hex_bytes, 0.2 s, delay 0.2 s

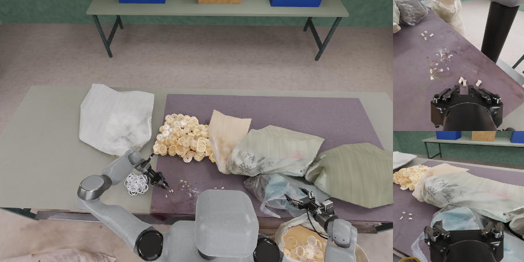R 484 1125 362, -28 60 75, 93 0 36, 88. L -193 1327 449, 63 67 -39, -53 0 -85, 16. Camera 1350, -1 84 55, 100 1 0

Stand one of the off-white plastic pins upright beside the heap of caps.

8008008008008008000007F0802829800800800D53
